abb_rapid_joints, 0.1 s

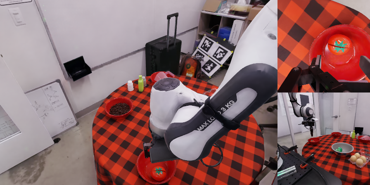R joints 26 31 -3 -125 6 154 56, 500 226 122, -3 3 -100, 61 79 0, 65. Camera 292 495 709, 60 -51 -62, -68 -74 -5
MoveAbsJ [26.2,30.7,-2.6,-125.2,6.1,154.3,55.8], vmax, fine, tool0;
g_MoveTo 65.4;

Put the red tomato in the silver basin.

MoveAbsJ [29.2,32.6,-4.4,-124.0,4.0,156.6,58.7], vmax, fine, tool0;
